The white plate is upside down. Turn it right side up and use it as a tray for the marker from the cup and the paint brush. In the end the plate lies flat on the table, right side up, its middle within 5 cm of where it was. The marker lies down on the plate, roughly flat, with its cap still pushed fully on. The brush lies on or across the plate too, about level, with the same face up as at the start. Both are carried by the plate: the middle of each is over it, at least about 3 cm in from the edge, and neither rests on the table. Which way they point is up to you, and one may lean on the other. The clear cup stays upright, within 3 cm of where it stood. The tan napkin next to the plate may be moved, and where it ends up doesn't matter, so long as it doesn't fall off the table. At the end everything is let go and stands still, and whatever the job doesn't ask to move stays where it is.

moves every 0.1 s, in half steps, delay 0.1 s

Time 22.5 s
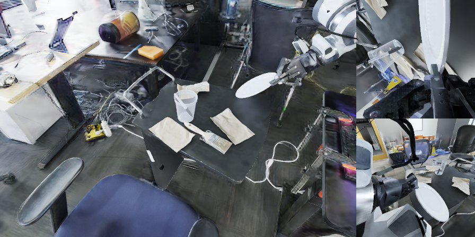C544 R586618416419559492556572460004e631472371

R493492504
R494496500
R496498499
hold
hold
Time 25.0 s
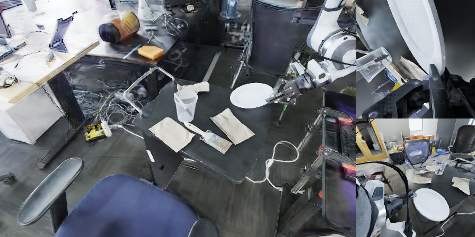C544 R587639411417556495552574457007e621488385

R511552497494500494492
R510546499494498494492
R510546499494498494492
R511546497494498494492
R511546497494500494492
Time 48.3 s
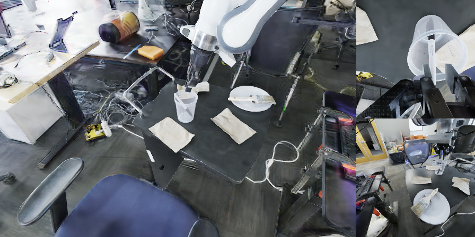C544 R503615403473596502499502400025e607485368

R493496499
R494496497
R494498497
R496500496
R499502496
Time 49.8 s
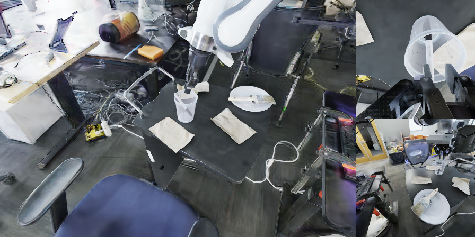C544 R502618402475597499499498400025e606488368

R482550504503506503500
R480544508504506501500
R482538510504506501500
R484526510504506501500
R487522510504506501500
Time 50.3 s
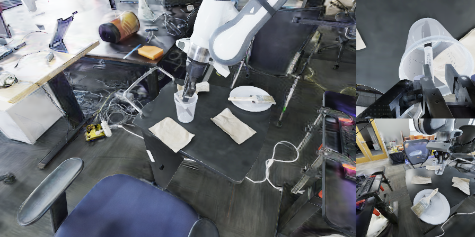C544 R500626401475597498498498400025e602493370

R489518511506506503500
R489518511506506503500
R490514510506504503500
R491516508504504501500
R491516508504504501500
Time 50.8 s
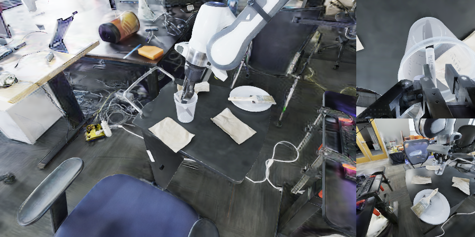C544 R499629401475597498498498400025e600495370

R493516510504504501500
R493514510504504501500
R493510510506504503500
R494506508506504503500
R494504508506504503500
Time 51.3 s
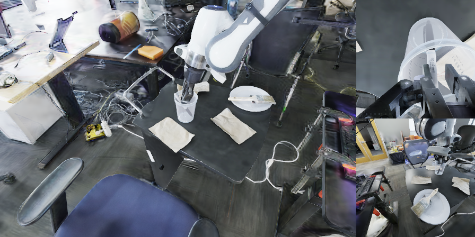C544 R498631402475597498498497400025e599497371

R496502507506504500500
R497500508506504500500
R497500506
R499500504
hold
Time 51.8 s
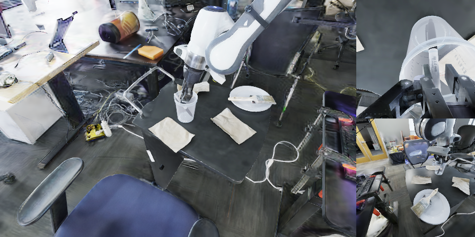C544 R497631402474597501496500400025e599497370

hold
hold
hold
hold
hold
R500500500500500500474
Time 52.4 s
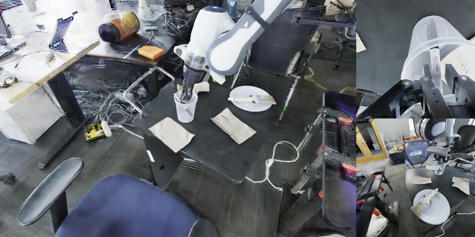C544 R498631403474597501496500400025e599497370

R500500500500500500474
R500500500500500500478
R500500500500500500487
R500500500500500500489
R500500500500500500489
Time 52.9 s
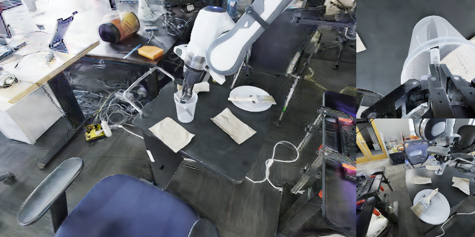C544 R498631403474597501496500400010e599497370

R500500500500500500489
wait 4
R500488500
R500474500
R501438499
R503406497
R506362494
R514334489
R526336489496498496490
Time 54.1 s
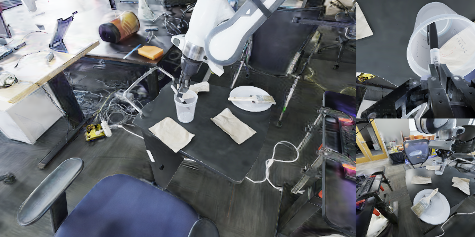C544 R494620404473596503496502400010e601492368

R538350490496500493490
R566392499494500483490
R586428508495500475490
R614472522493500462490
R636504538495498452490
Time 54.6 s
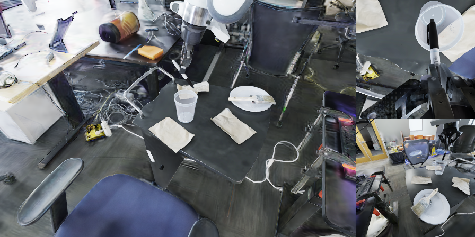C544 R501597407482598502495501400010e610481364

R651536553496498445490
R654556559496498442490
R648572559495498443490
R641586558495498443490
R635594555493498445490
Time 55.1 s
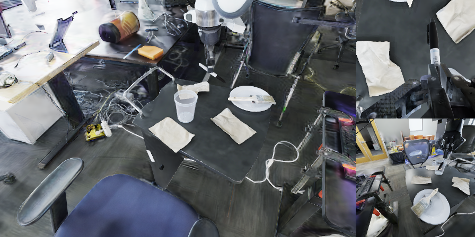C544 R531607419518598502496502400010e609483367

R633596555493498445490
R631596553493498445490
R630594552495498446490
R627590552493498448490
R624586549493498448490
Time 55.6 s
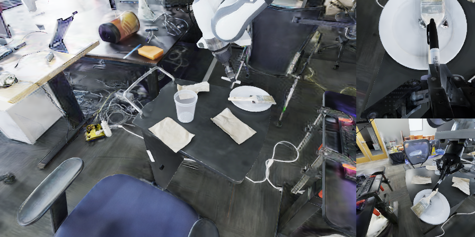C544 R558626430551586500497502400010e603496374

R606576545492498455490
R587568537493498462490
R555552524493498473490
R532540513493498482490
R513518504493498487490
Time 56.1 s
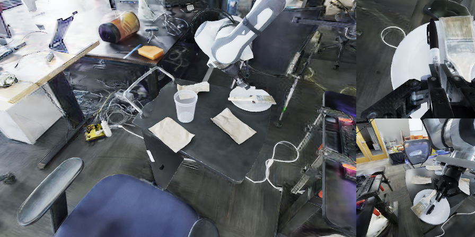C544 R576640438568573500496503400010e598509379

R501504499493498493490
R499494496492498494490
R500490494493498496490
R501490493492498497490
R503492492492498497490
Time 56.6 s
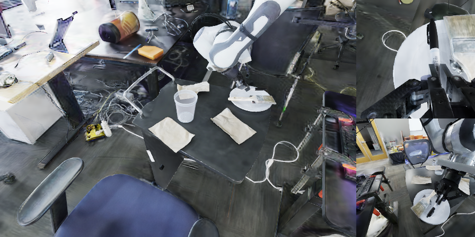C544 R576641438570572500497503400010e597513380

R503496492492498497490
R501498493
R499502493
R497502494
R497502494
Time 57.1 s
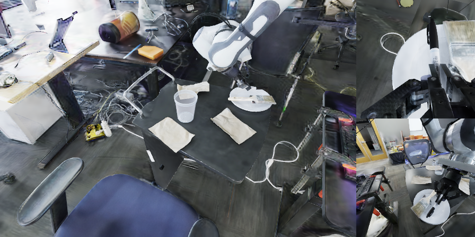C544 R576640438571570499498500400010e597513380

R499502496
hold
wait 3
R500506503
R500512503
R499520504
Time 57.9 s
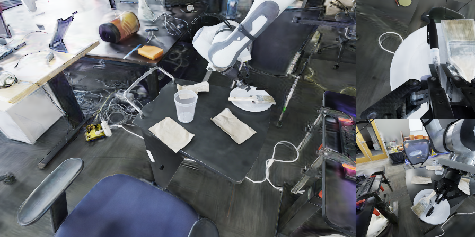C544 R576641437571570498498499400011e597514380

R499524504
R497526506
R497520506
R497520506
R497520506
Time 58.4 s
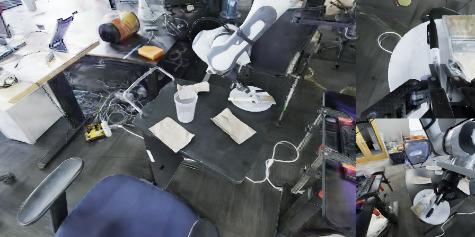C544 R576644437571570498498499400011e596517380

R497516506
R497516506
R497516506
R497512506
R497510506
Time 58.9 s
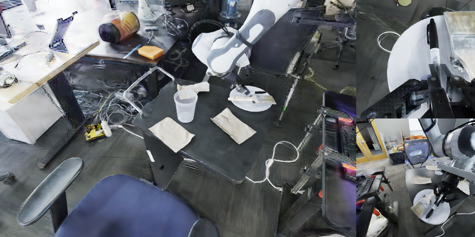C544 R576646437572570498498499400011e596519381

R497508506
R497506506
R499506504
R499504504
R499504504
R499504504
R500504503
hold
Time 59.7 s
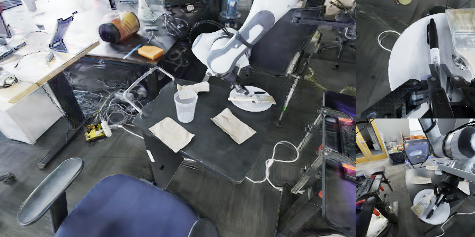C544 R576647438571570498498499400011e596519381

hold
hold
R500502500501500501515
R500502500501500501515
R500502500501500501515
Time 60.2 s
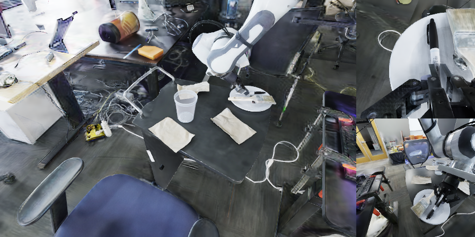C544 R575647439570571498498499400018e596519381

R503500497501500499507
R504498496
R503496497
R503496497
R503496497
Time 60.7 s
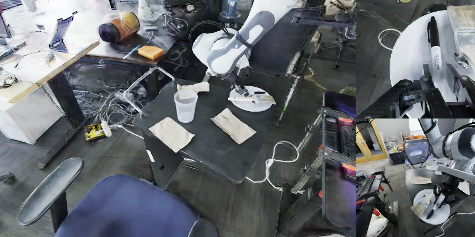C544 R576648438570571498497500400026e596519381

R503496497
R501496499
R501494499
R500480500
R500466500
R497428500
R494394500
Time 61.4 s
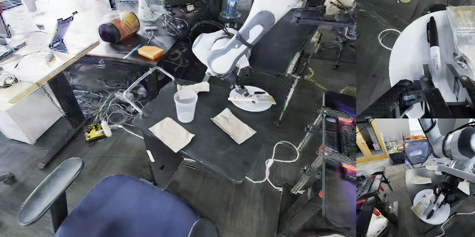C544 R575646438570571498497500400026e596517381

R490372499499500499520
R487362496499498499520
R492388494497498500517
R496414493496496499508
R504450493496496499500
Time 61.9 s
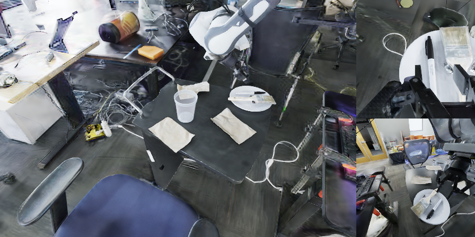C544 R571626439570571499496502400046e598508378

R509476492494496497500
R510490493494498497500
R510494496494498497500
R506492497496498499500
R504492499
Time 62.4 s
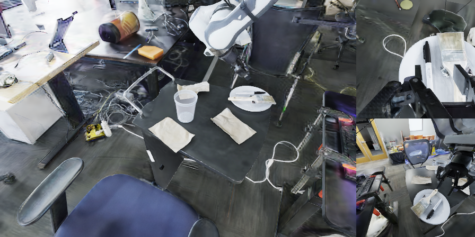C544 R572624438570571499496502400046e599505377

R504492499
R503492500
R503494500
R501496501
hold
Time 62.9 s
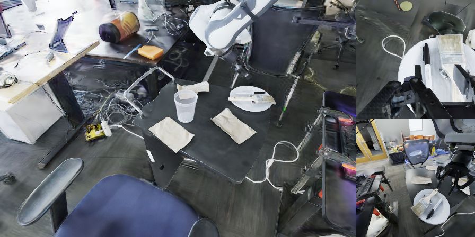C544 R572623438571571498498500400046e599505377

hold
hold
hold
hold
hold
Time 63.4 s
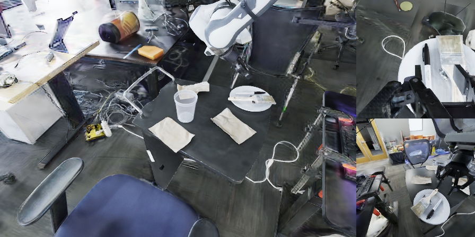C544 R572623438571571498497500400046e599504377

hold
hold
hold
hold
hold
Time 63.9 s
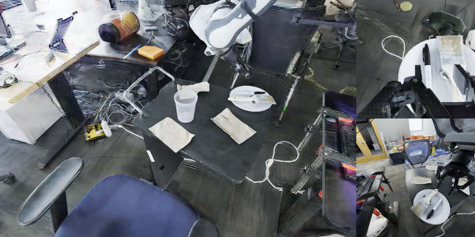C544 R572623438571571498497500400046e599504377

hold
hold
hold
hold
hold
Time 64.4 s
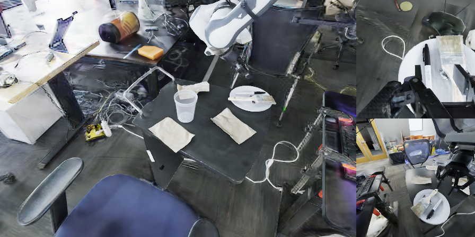C544 R572623438571571498497500400046e599504377

done
